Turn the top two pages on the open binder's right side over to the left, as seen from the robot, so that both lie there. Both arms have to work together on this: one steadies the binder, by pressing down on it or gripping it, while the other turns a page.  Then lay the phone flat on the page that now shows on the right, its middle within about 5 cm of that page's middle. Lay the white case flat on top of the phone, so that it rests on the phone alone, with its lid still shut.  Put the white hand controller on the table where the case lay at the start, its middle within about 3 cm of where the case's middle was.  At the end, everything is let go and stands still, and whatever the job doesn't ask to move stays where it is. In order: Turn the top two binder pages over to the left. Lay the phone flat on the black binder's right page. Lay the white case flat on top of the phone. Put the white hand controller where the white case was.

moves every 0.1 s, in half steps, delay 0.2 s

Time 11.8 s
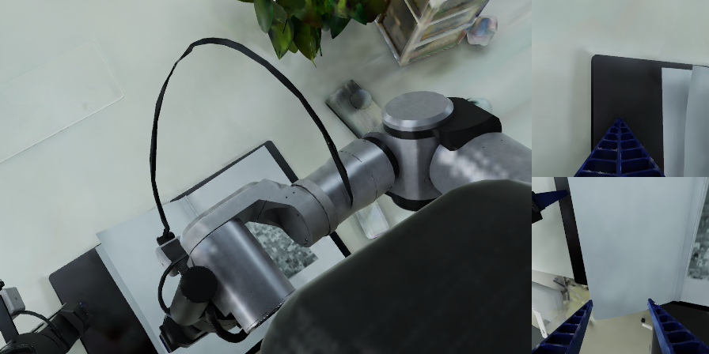C574 R477694245470594484578534553071e549635295 L418724253501585553577466553000e456653168

R603496599518504496500 L502490492
R602500600518504496500 L501474489
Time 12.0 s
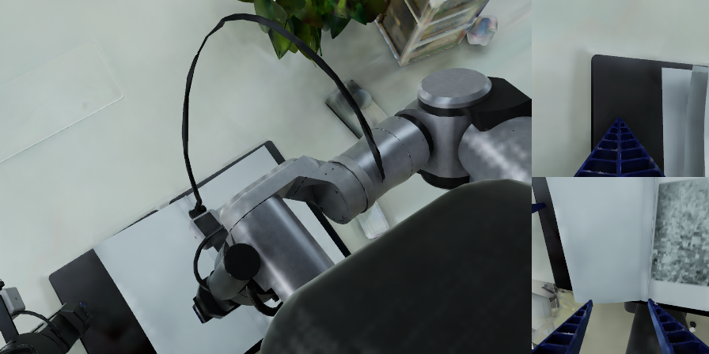C574 R488693256471595491579529554071e559633301 L418724253501585553577466553000e456653168

R600506604519502499500e625470517 L492444486
R600510604518500501500e631466504 L486424483
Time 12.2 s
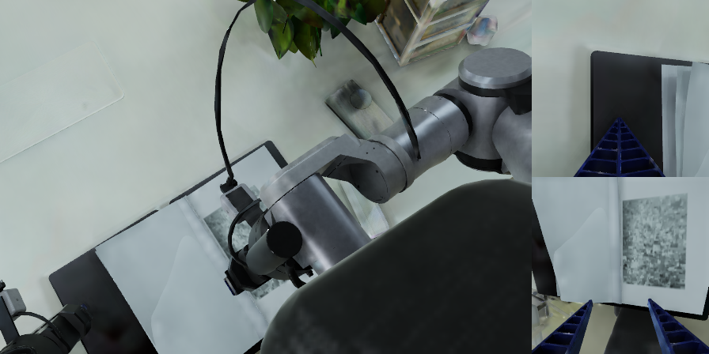C574 R498693267473596498580524555071e570630305 L419723252502585552577466553000e456653167

R598514603518500501500 L472414468
R597518606520500502500 L463414456
